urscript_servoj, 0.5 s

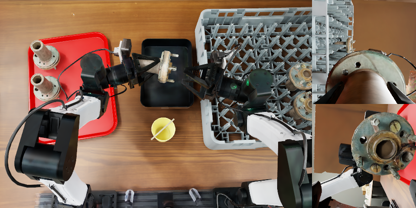R joints 4 92 34 58 -67 83, 331 -66 233, 31 95 0, 9 -3 -100, 95. L joints -9 107 46 56 63 -88, 383 22 207, 28 -96 -2, 5 -1 100, 46. Camera 42 30 909, 30 -1 -95, -3 -100 0
servoj([0.0699, 1.5985, 0.5862, 1.0110, -1.1671, 1.4511]) # right
rq_move(0) # right
servoj([-0.1583, 1.8633, 0.8069, 0.9841, 1.0959, -1.5409]) # left
rq_move(131) # left

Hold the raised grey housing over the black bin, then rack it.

servoj([0.0961, 1.6679, 0.5601, 1.0900, -1.1754, 1.5516]) # right
servoj([-0.1586, 1.8612, 0.8098, 0.9866, 1.0997, -1.5306]) # left
rq_move(255) # left
